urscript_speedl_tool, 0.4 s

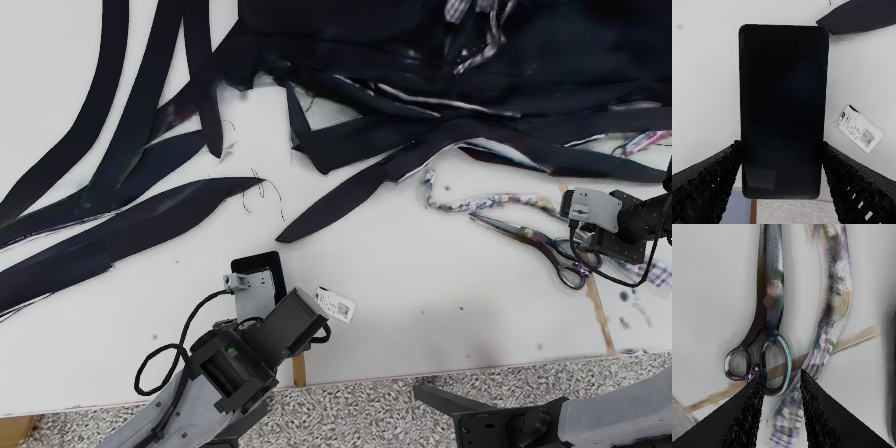R 428 703 190, -17 98 4, 35 2 94, 36. L -107 695 48, -8 94 32, 97 0 23, 82. Camera 750, 0 96 29, 100 -1 0

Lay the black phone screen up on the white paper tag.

speedl(in_tool([-0.002, 0.004, 0.012, 0.00, -0.01, -0.02]), a=5) # right
rq_move(196) # right
speedl(in_tool([-0.025, 0.122, 0.007, 0.02, -0.01, 0.01]), a=5) # left
rq_move(144) # left
